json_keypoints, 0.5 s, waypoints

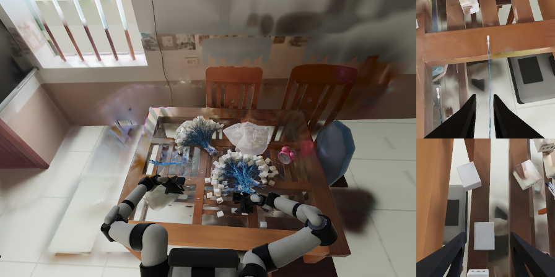R 369 -153 48, 0 63 -78, 100 0 0, 45. L 456 158 47, -10 -66 -75, -99 16 0, 17. Camera -129 -20 1218, 65 2 -76, 3 -100 -1
{"right": {"points": [368.4, -227.9, 141.5, 335.9, -152.4, 48.2, 401.4, -152.7, 48.2]}, "left": {"points": [468.4, 237.0, 137.0, 437.3, 161.2, 47.4, 474.3, 155.2, 47.5]}}

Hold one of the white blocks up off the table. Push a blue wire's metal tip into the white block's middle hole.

{"right": {"points": [370.4, -226.4, 137.2, 337.1, -149.0, 45.6, 403.2, -149.8, 44.7]}, "left": {"points": [471.3, 238.3, 133.7, 437.9, 161.7, 45.3, 476.4, 155.1, 45.2]}}
